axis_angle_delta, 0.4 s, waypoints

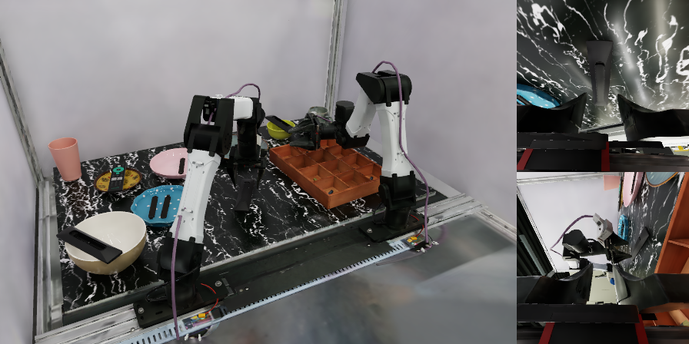R 363 -185 152, 36 93 -1, -2 0 -100, 40. L 328 -4 52, 13 -7 -99, -51 -86 -1, 62. Camera -633 421 705, 78 -37 -51, -44 -90 0

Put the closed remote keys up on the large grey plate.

right position: 0.0 0.0 0.0; gripper: 4.0
left position: 1.4 -0.6 1.3; rotation: -0.72 -0.70 0.00 3.3; gripper: 6.2
